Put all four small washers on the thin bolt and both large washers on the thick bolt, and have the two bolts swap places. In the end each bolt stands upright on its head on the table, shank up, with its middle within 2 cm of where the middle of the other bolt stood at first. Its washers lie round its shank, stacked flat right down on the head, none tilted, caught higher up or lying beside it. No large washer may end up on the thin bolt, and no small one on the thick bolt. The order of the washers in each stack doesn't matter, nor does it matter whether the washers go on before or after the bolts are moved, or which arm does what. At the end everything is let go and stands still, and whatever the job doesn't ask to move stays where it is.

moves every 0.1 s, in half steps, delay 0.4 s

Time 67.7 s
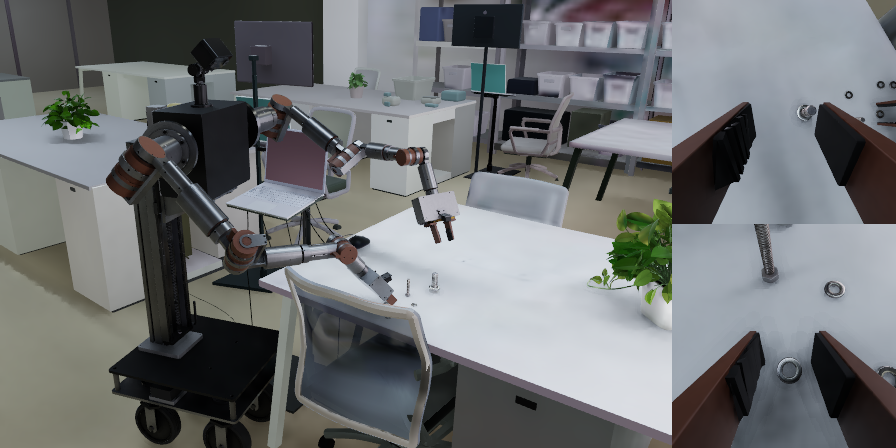C520 R541716672559576528544500410035e434653608 L587678701524587456412500453044e518623790

R497498499
hold
R498500501500500500492
R498502501500500500492
R500502500500500500485
R500502500500500500487
R498500501500500500495
hold
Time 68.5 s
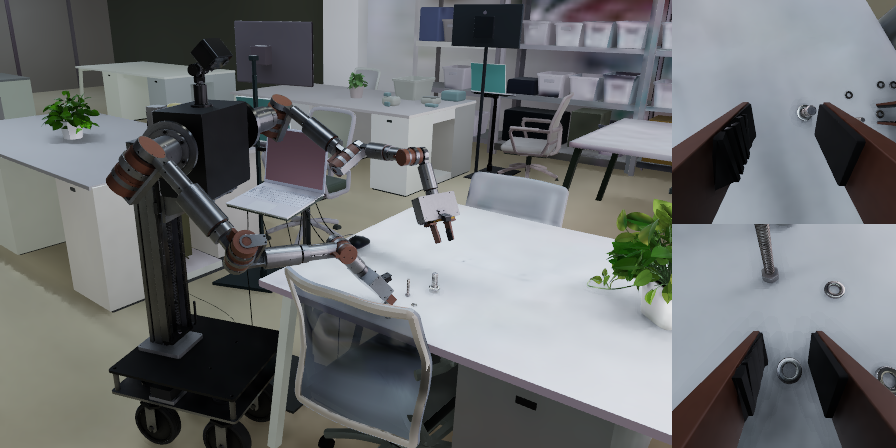C520 R541716672559576528544499410030e434653608 L587678701524587456412500453044e518623790

hold
hold
R500494500500500500507
R500486500
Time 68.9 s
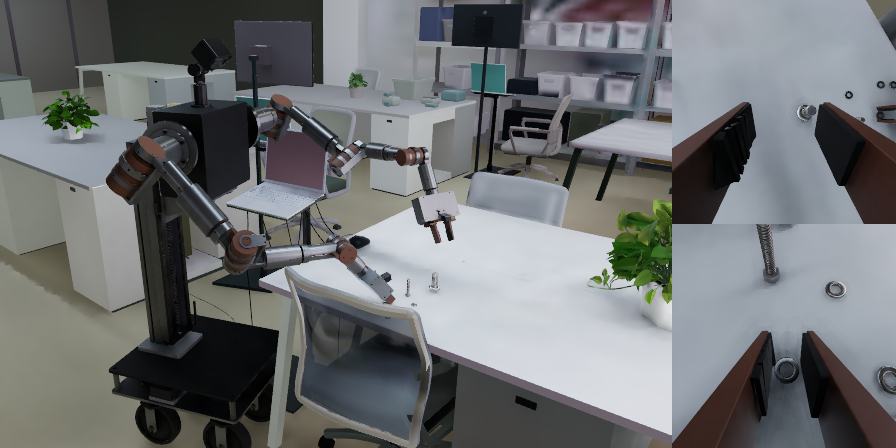C520 R541716672559576528544500410019e434653608 L587678701524587456412500453044e518623790

R503474497
R504464492
R514456503
R526452514
R532446524
